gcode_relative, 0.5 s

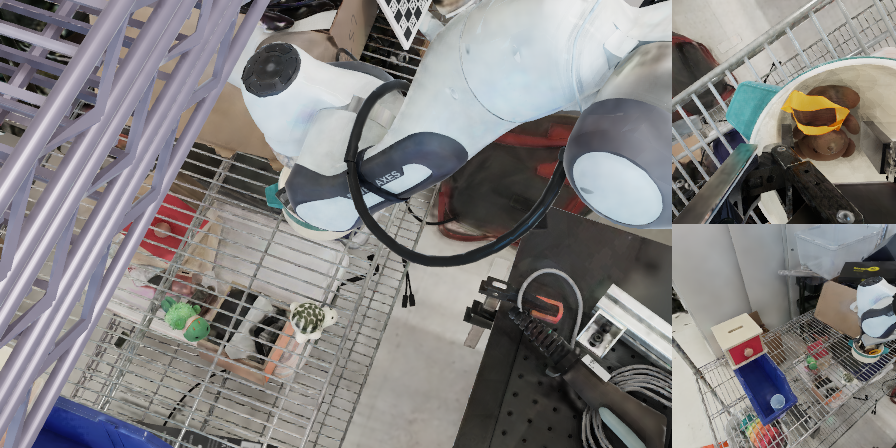R 616 -183 17, -14 -17 -98, 45 87 -21, 55. Camera 370 370 1111, 18 -42 -89, -92 -40 0

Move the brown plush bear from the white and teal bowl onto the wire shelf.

G91 G1 X-0.1 Y0.1 Z0.3 A0.1 B0.0 C-0.1 S14.9
